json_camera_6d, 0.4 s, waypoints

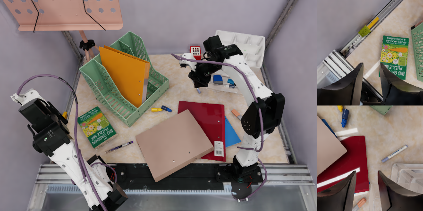R 173 -110 901, -51 25 82, 23 -88 41, 42. L -397 59 734, -54 -21 81, 72 -62 32, 30. Camera 937, -4 -50 -87
{"right": {"position": [0.173, -0.110, 0.901], "rotation": [-0.830, -0.400, -0.390, 0.232, -0.882, 0.410], "gripper": 0.042}, "left": {"position": [-0.397, 0.059, 0.734], "rotation": [-0.437, -0.756, -0.487, 0.717, -0.620, 0.318], "gripper": 0.030}}

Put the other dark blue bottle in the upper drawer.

{"right": {"position": [0.049, -0.031, 0.994], "rotation": [-0.610, -0.554, -0.566, 0.277, -0.819, 0.503], "gripper": 0.043}, "left": {"position": [-0.397, 0.059, 0.734], "rotation": [-0.437, -0.756, -0.487, 0.718, -0.620, 0.318], "gripper": 0.030}}
